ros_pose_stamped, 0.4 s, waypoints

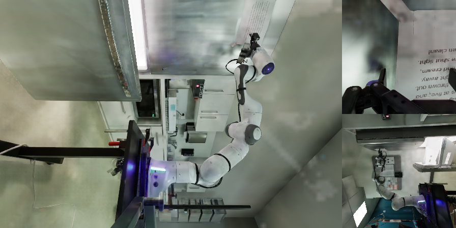R 879 129 689, 97 -24 -1, 24 97 0, 87. Camera -10 835 131, 40 -92 0, 0 0 100
pose: {position: {x: 0.8788, y: 0.1291, z: 0.6886}, orientation: {x: 0.086, y: 0.705, z: -0.082, w: 0.699}}
gripper: {position: 0.0874}

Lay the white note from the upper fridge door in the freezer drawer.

pose: {position: {x: 0.8839, y: 0.1383, z: 0.6943}, orientation: {x: 0.083, y: 0.704, z: -0.081, w: 0.701}}
gripper: {position: 0.0873}
